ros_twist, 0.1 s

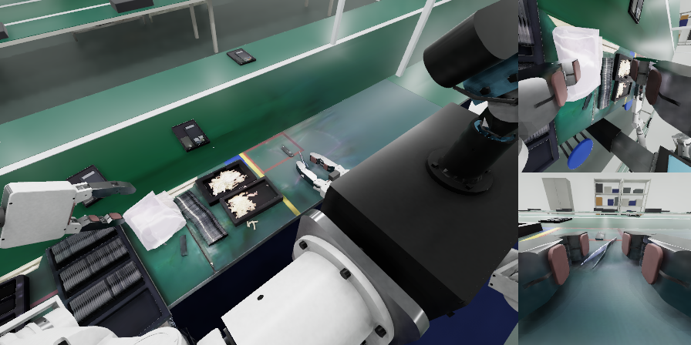R 465 -278 19, 99 0 -12, 0 -100 -1, 66. L 590 396 151, 15 -73 -66, 11 -65 75, 101. Camera -24 318 832, 52 -38 -76, -59 -81 -1

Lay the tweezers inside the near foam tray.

right_twist: {linear: {x: 0.002, y: 0.001, z: -0.012}, angular: {x: 0.08, y: -0.01, z: -0.03}}
right_gripper: {position: 0.045}
left_twist: {linear: {x: 0.000, y: 0.000, z: 0.000}, angular: {x: 0.00, y: 0.00, z: 0.00}}
left_gripper: {position: 0.101}
